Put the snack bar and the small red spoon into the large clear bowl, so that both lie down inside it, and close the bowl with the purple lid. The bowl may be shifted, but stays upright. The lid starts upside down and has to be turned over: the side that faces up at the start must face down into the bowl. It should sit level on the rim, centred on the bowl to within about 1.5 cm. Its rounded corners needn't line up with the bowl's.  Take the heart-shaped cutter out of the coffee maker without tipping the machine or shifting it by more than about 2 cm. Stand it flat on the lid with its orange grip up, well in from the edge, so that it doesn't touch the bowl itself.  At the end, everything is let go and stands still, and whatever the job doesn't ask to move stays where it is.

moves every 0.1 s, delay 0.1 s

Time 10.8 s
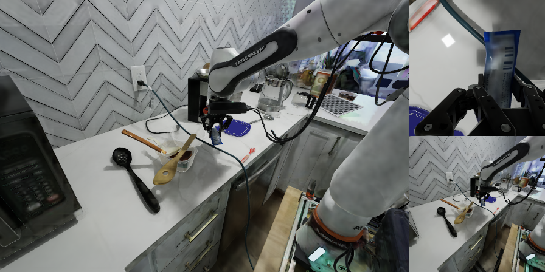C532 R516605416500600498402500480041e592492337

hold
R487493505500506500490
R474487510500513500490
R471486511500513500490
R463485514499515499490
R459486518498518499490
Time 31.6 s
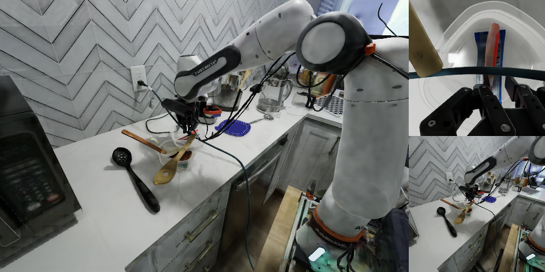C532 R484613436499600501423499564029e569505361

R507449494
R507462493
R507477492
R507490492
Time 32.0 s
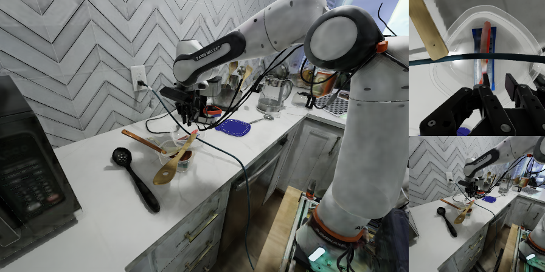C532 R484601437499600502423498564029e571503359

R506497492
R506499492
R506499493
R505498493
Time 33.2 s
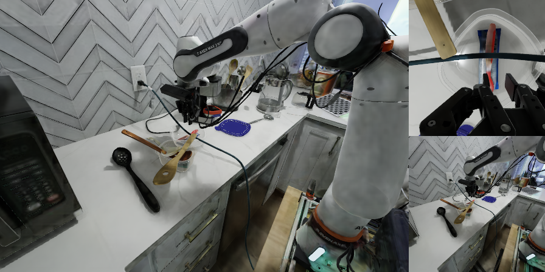C532 R485599435500600500423500563029e572502358

hold
hold
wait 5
R513503495501493501506
R526506490500486501506
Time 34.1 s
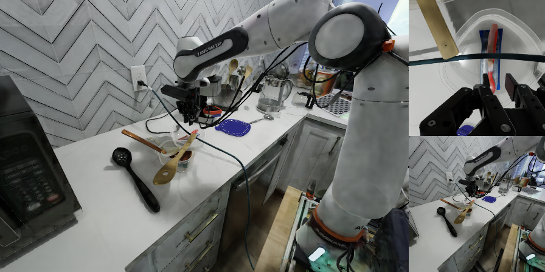C532 R485599435501600500422501563029e573502357

R526505490500487501505
R531504487500486500500
R530503486501486501500
R528504485501486501500
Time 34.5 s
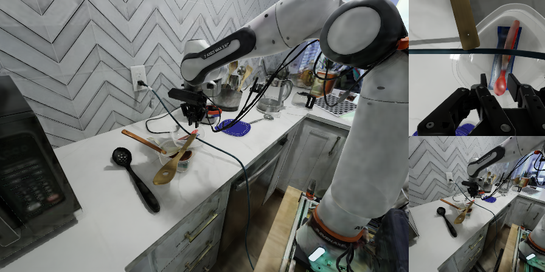C532 R493601432500600499414501552034e577499354

R521503489501490501500
R518502490501492501500
R515502492501492501500
R514502493501492500500
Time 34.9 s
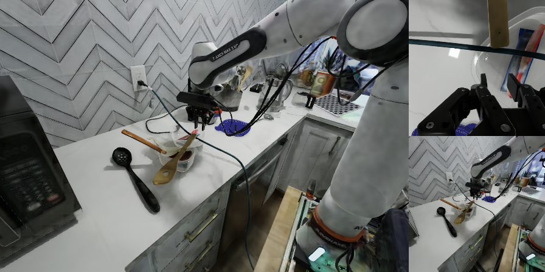C532 R499603429500600499409500542034e581497350

R513501495501493500500
R511501496501494500500
R509500497501495501500
R509500497500495501500
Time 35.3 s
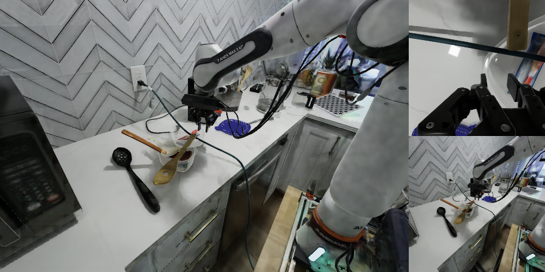C532 R503604427501600499407501536034e583496347

R509500498500495501500
R506499499501496501500
R503499500
R501498501
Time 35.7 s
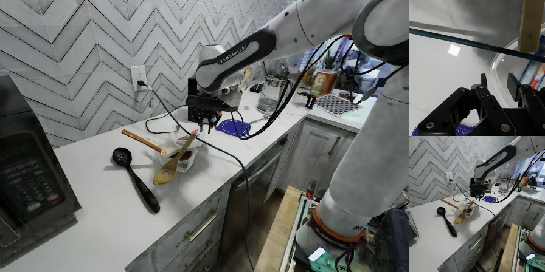C532 R506604425500600499405500532034e585495346

R500498501
R499498502
R499498502
R499499502
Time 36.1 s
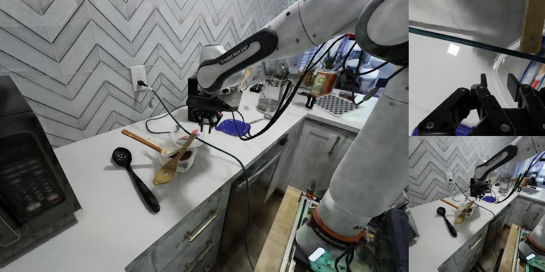C532 R506604425500600500405500531034e585495345

R499499502
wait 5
R499507500
R499513500
R499517500
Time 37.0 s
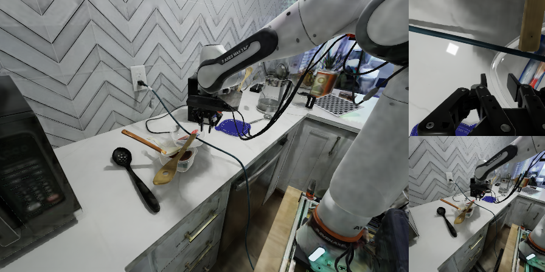C532 R506604426499600500405499531034e585495345

R499519500
R499519501
R498518501
R498517502
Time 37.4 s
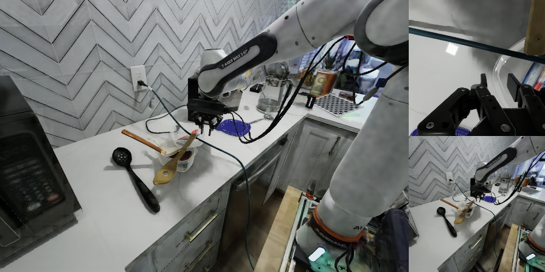C532 R506607425499600500405499531034e585495346

R498516502
R498514502
R497512502
R497509502499500499466
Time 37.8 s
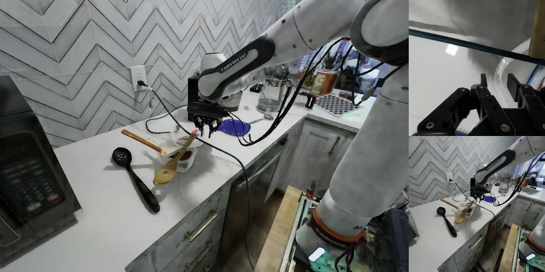C532 R506610425499600500405499531034e584495347

R497507502499500499466
R497506502500500499468
R497506502500500499478
R497506502500500499488
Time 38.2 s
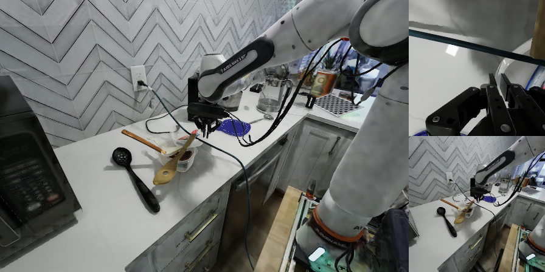C532 R506611425499600500405499531010e584495347

R498506502500500499493
R498506502500500499493
R498505502500500499493
R498505502
R498505502
R498505502
R498505502
R499504502
R499502502
R499502502
R499502502
R499502502
R499502502
R500502501
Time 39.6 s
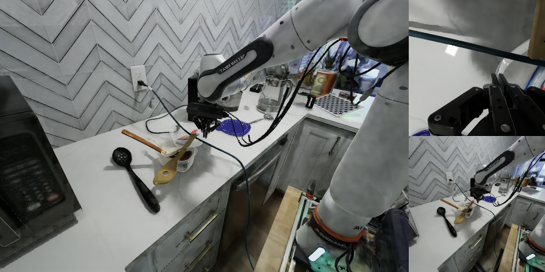C532 R506611425499600500405499531007e584496347

R501502501
R501502500
R501502500
R501502500500501499514
R502502500500501499514
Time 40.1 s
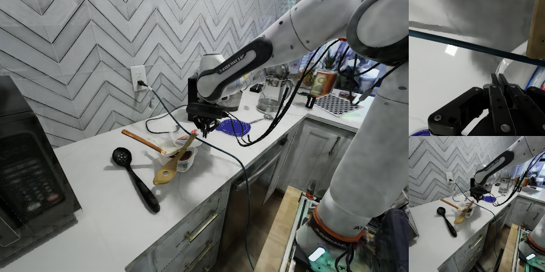C532 R505611426499600500405499531007e583496348

R502502500500501499514
R501500501500501499505
R501497502
R500494502
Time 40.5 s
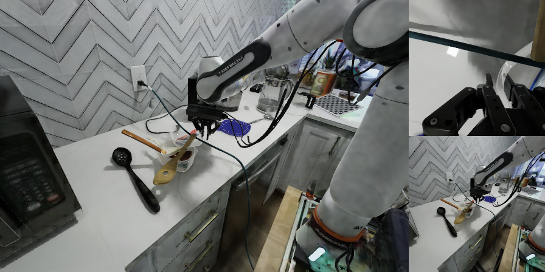C532 R506613425500600499405500531021e583496349

R501494501
R501495500
R502497498
R503498498
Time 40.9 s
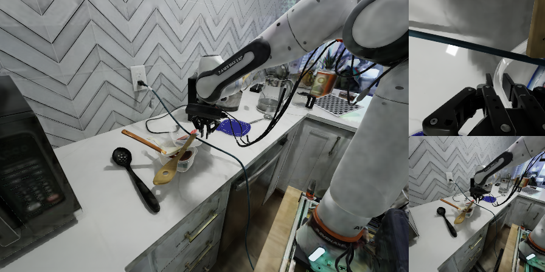C532 R505612426500600500405500532021e583496349

R503498497
R503501497
R503503497
R505503497
R508503496
R515503493
R521503491
R529501487
R536500485
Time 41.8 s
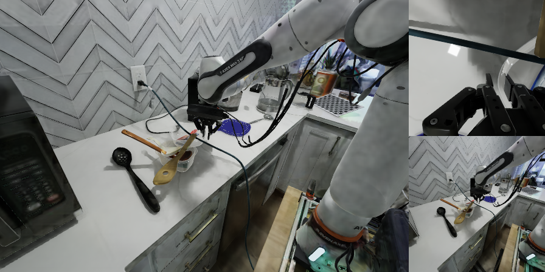C532 R508613425501600499405501533021e584496348

R544500482
R549500480
R552500479501498502500
R552500478501498503500
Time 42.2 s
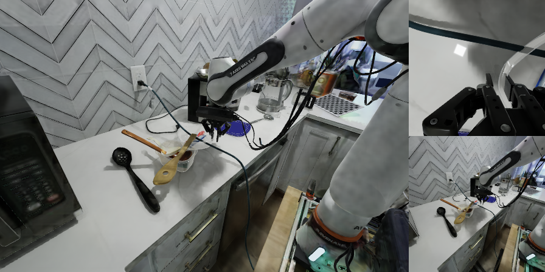C532 R519613421503600499406503533021e589493342

R551500478501498504500
R551500478501498504500
R548500478502498504500
R545500479502498504500
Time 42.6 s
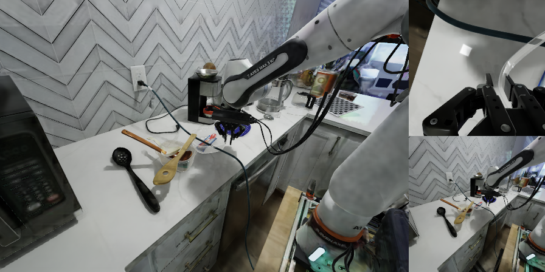C532 R534613416503600498406504533021e597492333

R539500481502498504500
R535500484502498504500
R528500487502499504500
R523500490502499503500
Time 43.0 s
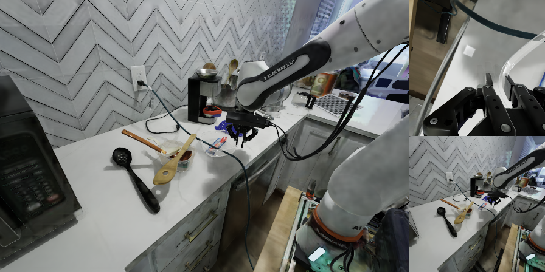C532 R545613411502600498406503533021e604492325

R516501493502498503500
R511501496502498503500
R507493498502498502500
R505484499502498502500
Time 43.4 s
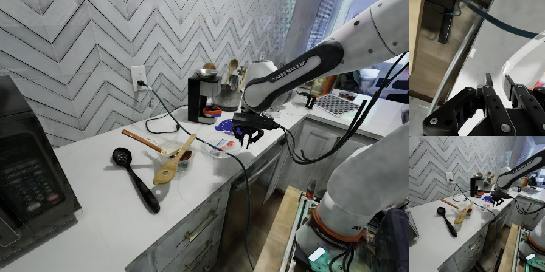C532 R549612409501600498406502533021e608492321

R499470506
R495458511
R491461516
R490470518
